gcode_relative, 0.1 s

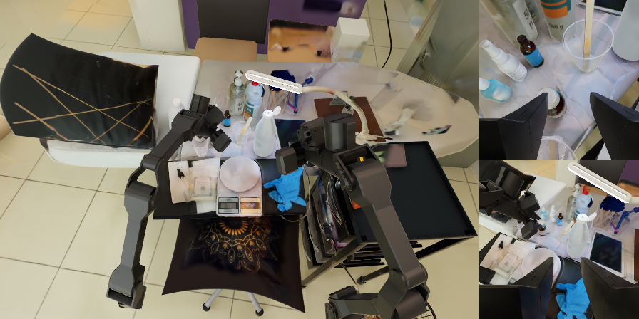R 348 -127 379, 71 41 -56, 50 -86 1, 26. L 578 119 122, 56 -35 -75, -66 -73 -16, 40. Camera -129 0 987, 56 2 -83, 8 -100 3

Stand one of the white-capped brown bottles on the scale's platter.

T1 G91 G1 X0.0 Y0.0 Z0.0 A0.0 B0.0 C0.0 S27.4
T2 G91 G1 X7.2 Y3.2 Z-3.4 A-1.8 B0.9 C1.5 S38.7
